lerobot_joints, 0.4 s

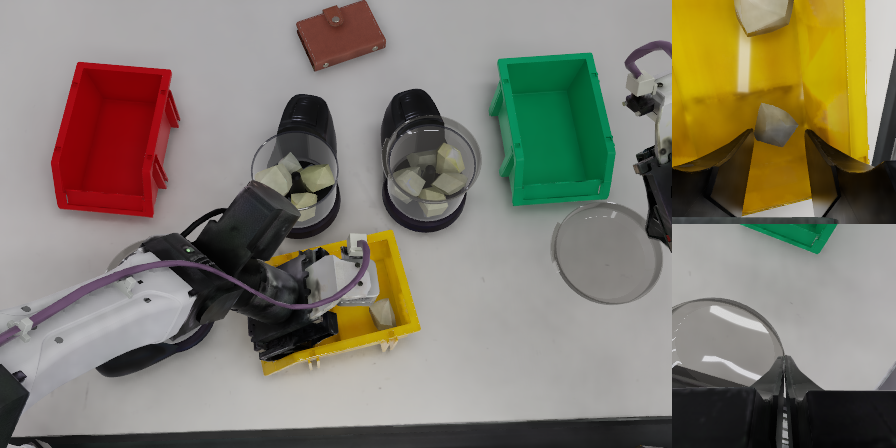R joints -5 75 66 -60 -12 -28, 266 -311 167, 39 16 -91, 41 -91 1, 3. L joints -42 93 45 -16 31 31, 192 46 30, -7 -62 -78, -98 -10 17, 44. Camera -1 13 868, 36 0 -93, -1 -100 0
{"right_j1.pos": -5.3, "right_j2.pos": 75.0, "right_j3.pos": 66.4, "right_j4.pos": -59.9, "right_j5.pos": -11.5, "right_j6.pos": -27.6, "right_grip.pos": 3, "left_j1.pos": -41.5, "left_j2.pos": 92.5, "left_j3.pos": 45.4, "left_j4.pos": -15.9, "left_j5.pos": 30.8, "left_j6.pos": 31.4, "left_grip.pos": 51}

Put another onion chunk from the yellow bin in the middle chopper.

{"right_j1.pos": -5.3, "right_j2.pos": 75.0, "right_j3.pos": 66.4, "right_j4.pos": -59.9, "right_j5.pos": -11.5, "right_j6.pos": -27.6, "right_grip.pos": 0, "left_j1.pos": -42.1, "left_j2.pos": 94.6, "left_j3.pos": 47.7, "left_j4.pos": -16.5, "left_j5.pos": 30.8, "left_j6.pos": 31.3, "left_grip.pos": 51}
